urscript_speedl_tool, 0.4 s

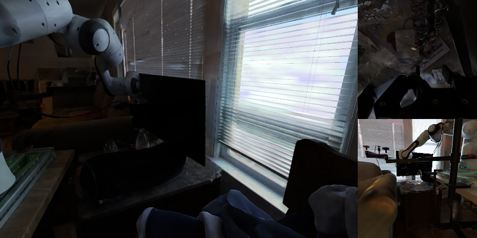R -245 371 1069, 5 100 -7, -3 7 100, 52. Camera 490, 0 26 96, 100 -1 0

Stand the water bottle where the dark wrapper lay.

speedl(in_tool([-0.025, -0.139, -0.106, -0.09, 0.03, -0.51]), a=5)
rq_move(106)
